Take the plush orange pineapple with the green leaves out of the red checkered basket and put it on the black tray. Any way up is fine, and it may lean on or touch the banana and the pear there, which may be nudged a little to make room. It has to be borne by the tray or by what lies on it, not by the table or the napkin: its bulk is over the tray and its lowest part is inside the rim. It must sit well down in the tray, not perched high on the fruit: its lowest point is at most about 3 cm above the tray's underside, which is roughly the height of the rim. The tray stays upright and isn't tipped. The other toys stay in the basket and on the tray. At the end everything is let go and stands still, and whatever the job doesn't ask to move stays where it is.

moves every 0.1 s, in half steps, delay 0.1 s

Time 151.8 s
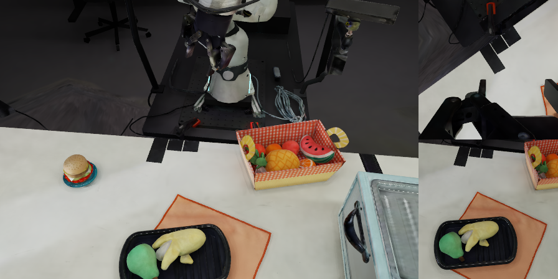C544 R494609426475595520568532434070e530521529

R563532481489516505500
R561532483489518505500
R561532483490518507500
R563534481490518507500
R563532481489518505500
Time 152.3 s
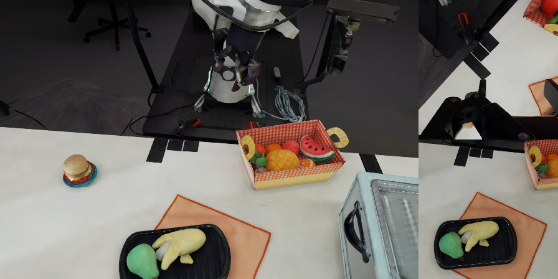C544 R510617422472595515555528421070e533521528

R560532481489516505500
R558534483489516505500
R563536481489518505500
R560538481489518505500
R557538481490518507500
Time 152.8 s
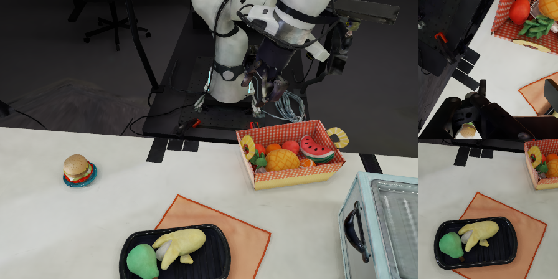C544 R526626417469595509540522411070e535520523

R554540481490518507500
R551546481489518505500
R541550482489516505500
R534548484490514507500
R524532488494510506500
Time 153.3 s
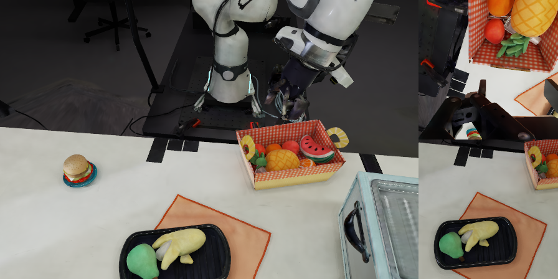C544 R539638413466594505524514404070e536518513

R511528492494508503500
R500526494494508503500
R497532497494506503500
R501526496497504503500
R500518494497504503500
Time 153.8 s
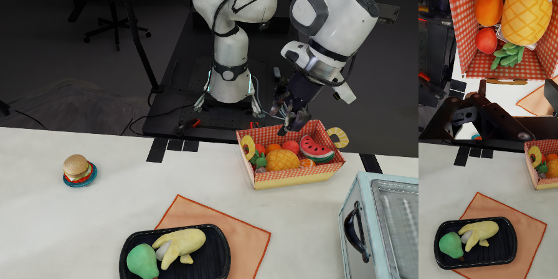C544 R542645412463593504517511402070e537517505

R500516497497504503500
R500514497496504501500
R500516497
R500516497497504503500
R500512497
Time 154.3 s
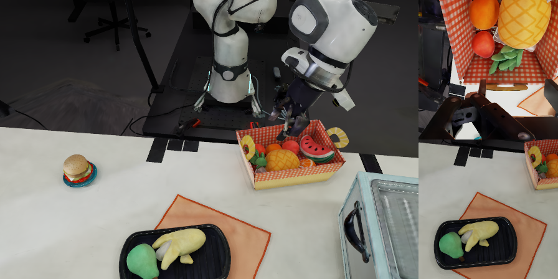C544 R542649412462592503513509401070e536517502

R500504497
hold
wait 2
R490528496500504500500
R480556494499508499500
R485550496500506497500
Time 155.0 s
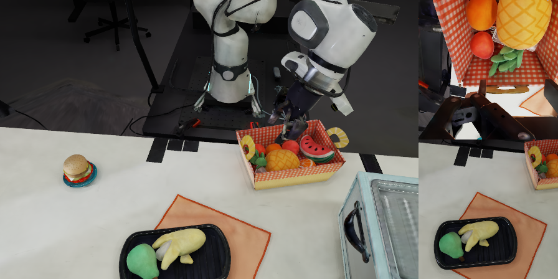C544 R541653411461592504510508401070e535517497

R483546494500506500500
R483544497499510501500
R486552500500508500500
R482546495500506497500
R487534498
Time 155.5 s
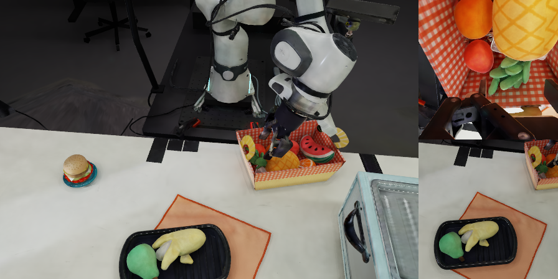C544 R536666411463593507503508400070e526518480

R491536503500504500500
R490528501
R492520497
R494516500
R496518501
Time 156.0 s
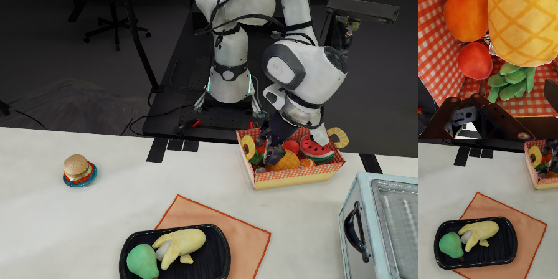C544 R533673411463592507501508400070e519520471

R494516500
R494514500
R496516501
R496516501
R499510499
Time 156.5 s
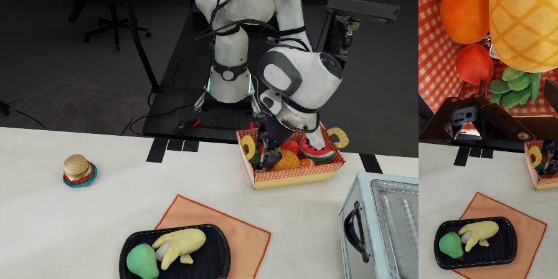C544 R532676411463593507501508400070e517522468

hold
hold
hold
hold
hold
hold
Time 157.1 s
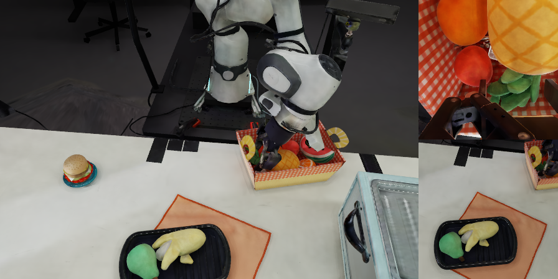C544 R531677411463593507501508400070e516523466

R499500501500500500460
R500500500500500500460
R500500500500500500460
R500500500500500500460
R500500500500500500460
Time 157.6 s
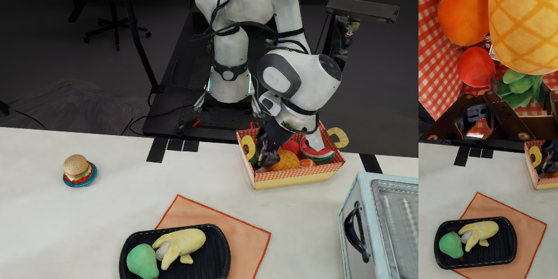C544 R531677411463593507500508400046e516523466

R500500500500500500460
R500500500500500500460
R500500500500500500460
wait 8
R509474497
R517450497
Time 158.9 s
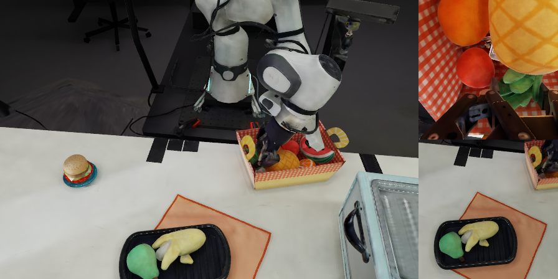C544 R532677411463593507500508400044e517522469

R528416495
R533406499
R520400483
R508400468501498501490
R482434453501494499490
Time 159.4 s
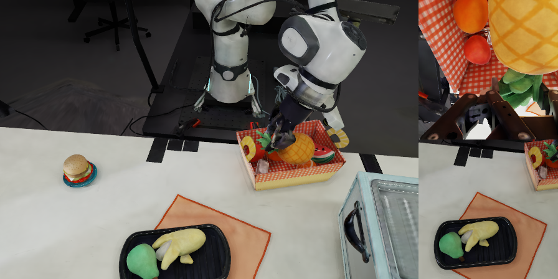C544 R537655407462592506501507400044e531517488

R467468449501492499490
R456488446501490499490
R475490463501494499490
R475492466500494500490
R465498461501492501490
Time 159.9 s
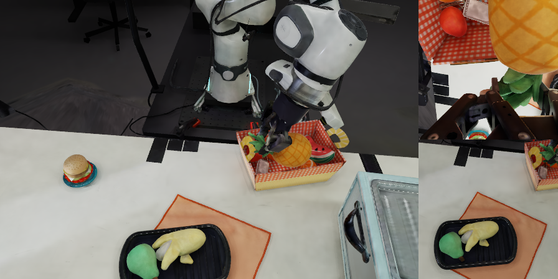C544 R530647395462593504508508401044e529517487

R450502443500492500490
R468504458
R474500464500494500490
R470496460499490501490
R450498443500490500490
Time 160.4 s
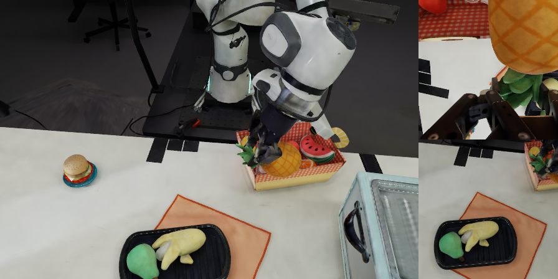C544 R521647385462592502514508401044e523518479

R464504460501494499490
R472500463500494500490
R470496457500492503490
R453498443500492500490
R467504460501494499490
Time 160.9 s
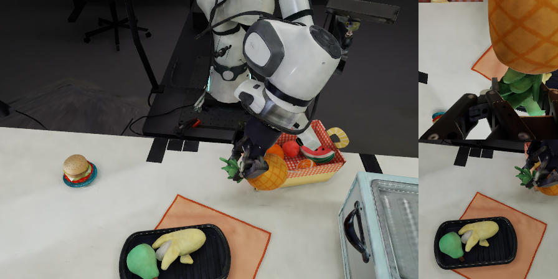C544 R511647373461592499521508402044e516520472

R471500464500494500490
R468494458500492500490
R453498443500490500490
R464504460501494499490
R474502464500494500490
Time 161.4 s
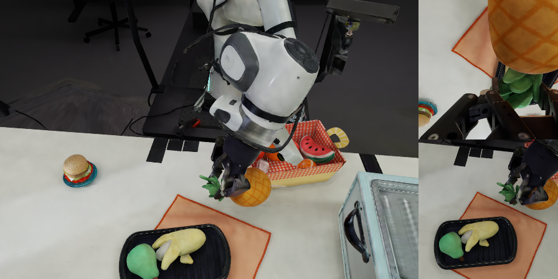C544 R500647362462593497527508404044e508524464

R467494457501492501490
R450496443500490500490
R468504461500494500490
R474504464500494500490
R470504457500492500490
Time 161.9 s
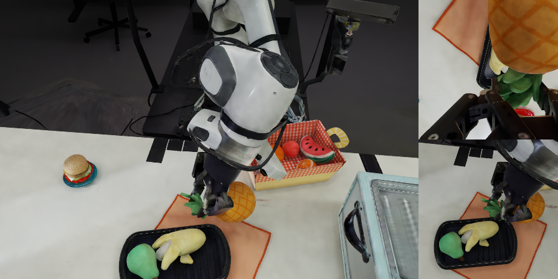C544 R492648351462592495533508406044e502529458

R451510441500492500490
R465510461
R478514466500494500490
R474520461500490500490
R460532453500490500490
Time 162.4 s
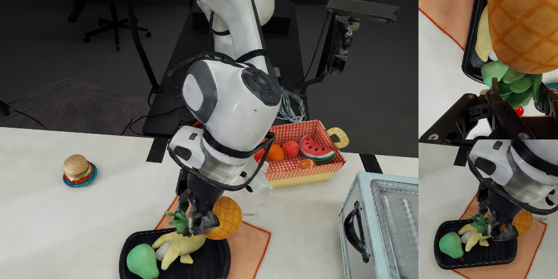C544 R483650341463592492539508408044e497535452

R469528463
R489520480
R499518490500496500490
R494526491
R492524489
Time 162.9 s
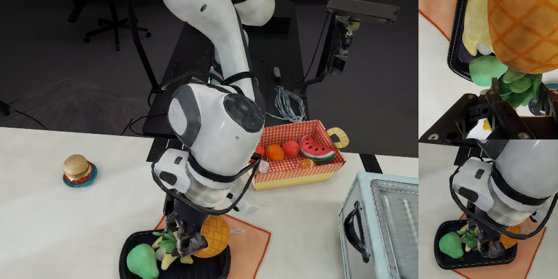C544 R478658335463593491543508410044e493541446

R494514491499498501490
R499512493
R499512493
R496512493500498500490
R496510493
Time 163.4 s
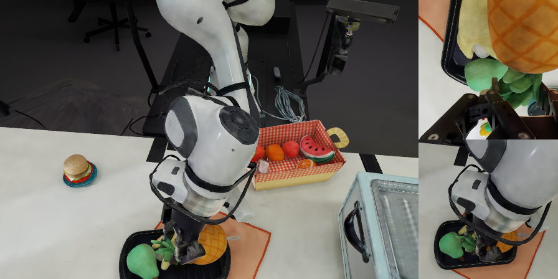C544 R477663334463592490544508411044e492544444

R497508494
R500504494
R500500494
R500498497
hold
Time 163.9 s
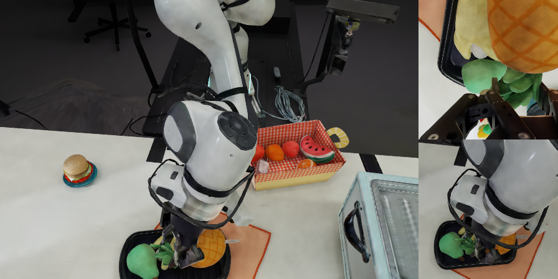C544 R476665333463592490545508411044e491546442

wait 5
R497518497500498500490
R496534496
R496544493
R496528493499498499490
R499516496
R497516500
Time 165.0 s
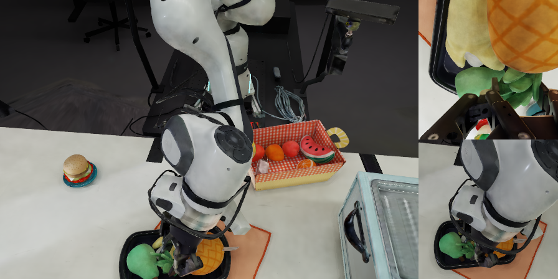C544 R476672332464592489546508412044e490550440

R499520501
R499518499
R499514499
R499516499
R499516499
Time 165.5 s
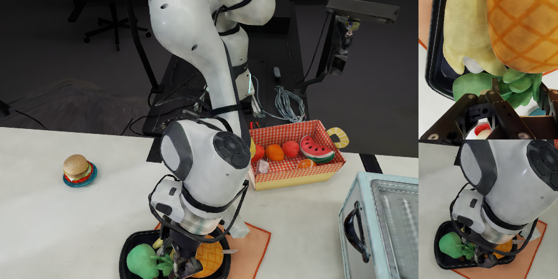C544 R475675332464593489546508412044e490551439

R499510499
R499504499
hold
hold
R500500500500500500527
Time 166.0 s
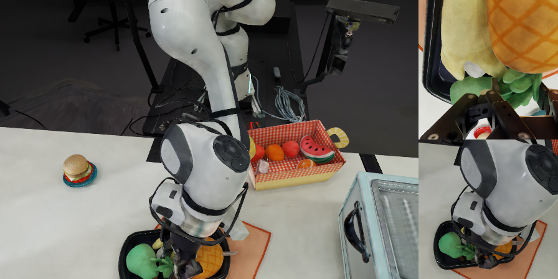C544 R475677332464593489546508412044e490552438

R500498500500500500527
R500498500500500500527
R501496501500500500520
R507480504501500499510
R514466506
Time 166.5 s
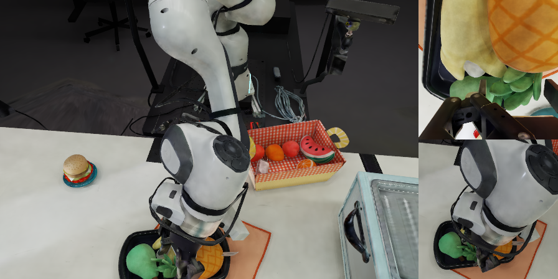C544 R475676332464593489546507412071e490551439

R528430512501500499517
R538408516500500500517
R542396520501500499515
R541400522503500500505
R522448515
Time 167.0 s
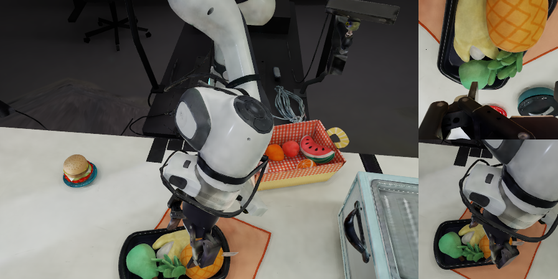C544 R483656333463592488546507412088e495541445

R506488509
R499514504
R497504500
R500494500
R503496503
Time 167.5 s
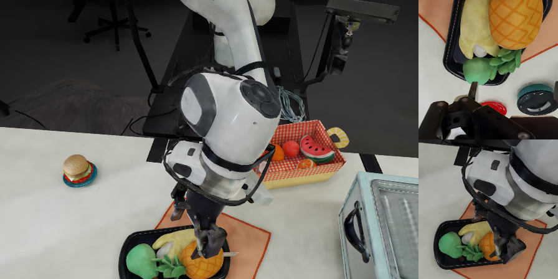C544 R485652334464592489547508412088e497538448

hold
hold
hold
hold
hold
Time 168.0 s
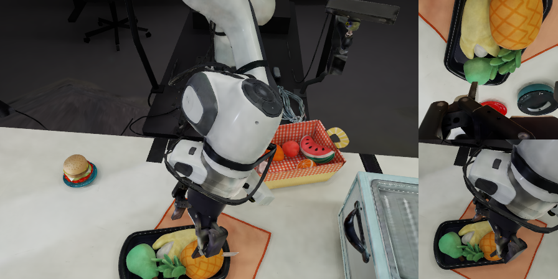C544 R485652335464592489546508412088e497538448

hold
hold
hold
hold
hold
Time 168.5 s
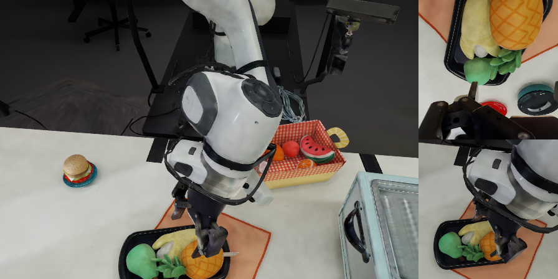C544 R485652335464593489546508412088e497538448

hold
hold
hold
hold
hold
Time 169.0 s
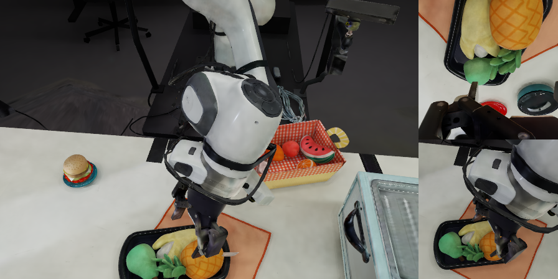C544 R485652335464593489546508412088e497538448

done
